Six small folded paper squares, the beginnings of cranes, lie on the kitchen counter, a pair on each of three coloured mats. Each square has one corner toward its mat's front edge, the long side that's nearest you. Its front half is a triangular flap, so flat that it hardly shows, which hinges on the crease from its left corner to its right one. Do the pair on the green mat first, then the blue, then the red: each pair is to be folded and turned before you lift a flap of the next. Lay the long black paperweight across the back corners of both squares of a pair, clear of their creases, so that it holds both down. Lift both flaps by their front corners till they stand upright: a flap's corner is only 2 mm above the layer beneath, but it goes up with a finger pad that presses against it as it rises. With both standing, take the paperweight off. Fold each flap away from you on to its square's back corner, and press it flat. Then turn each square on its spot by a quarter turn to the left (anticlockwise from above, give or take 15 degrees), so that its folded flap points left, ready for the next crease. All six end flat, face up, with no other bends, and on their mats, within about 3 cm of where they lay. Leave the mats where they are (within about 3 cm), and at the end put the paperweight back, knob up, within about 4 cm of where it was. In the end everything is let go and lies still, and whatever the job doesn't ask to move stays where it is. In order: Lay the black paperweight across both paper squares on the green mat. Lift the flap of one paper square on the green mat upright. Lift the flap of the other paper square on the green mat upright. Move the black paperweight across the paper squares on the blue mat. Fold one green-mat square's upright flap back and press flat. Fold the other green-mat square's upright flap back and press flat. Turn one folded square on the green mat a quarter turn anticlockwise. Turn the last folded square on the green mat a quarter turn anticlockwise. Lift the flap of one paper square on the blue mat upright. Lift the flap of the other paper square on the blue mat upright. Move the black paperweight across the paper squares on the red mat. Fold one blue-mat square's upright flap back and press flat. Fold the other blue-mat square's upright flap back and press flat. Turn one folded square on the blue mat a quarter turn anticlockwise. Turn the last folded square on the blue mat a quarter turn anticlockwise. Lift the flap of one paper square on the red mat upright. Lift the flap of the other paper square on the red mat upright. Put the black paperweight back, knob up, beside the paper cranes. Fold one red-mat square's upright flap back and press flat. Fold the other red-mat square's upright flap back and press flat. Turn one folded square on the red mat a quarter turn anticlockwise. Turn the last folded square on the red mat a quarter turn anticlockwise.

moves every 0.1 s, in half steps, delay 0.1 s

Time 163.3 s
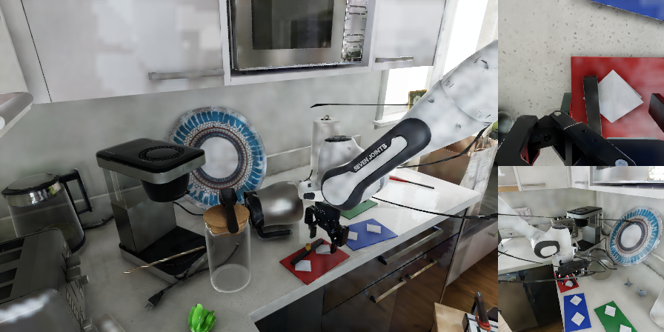C522 R553640424496600505558506419078e617511343

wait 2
R498504500502498500510
R498508500502498500510
R495514505500494500507
R490520508498488500500
R490518510498488500500
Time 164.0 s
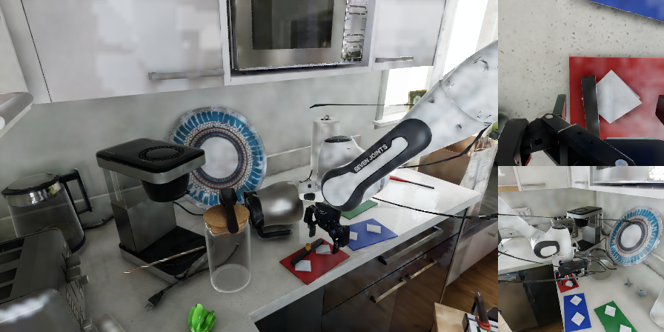C522 R553641424497600505559506419088e617511343

R489516512498490500500
R489514512498492500500
R489512514500492500500
R489510514500494500500
R489510514500494500500
